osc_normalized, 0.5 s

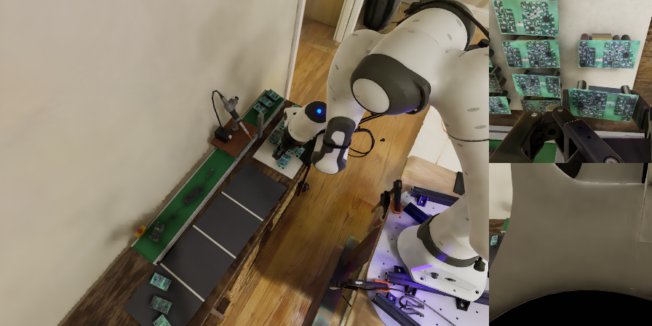R 516 -161 69, 30 -12 -95, 9 99 -10, 61. Camera 311 430 993, 27 -43 -86, -85 -53 0

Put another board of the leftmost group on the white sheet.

[-0.009, 0.007, -0.115, -0.002, 0.001, 0.006, 0.52]
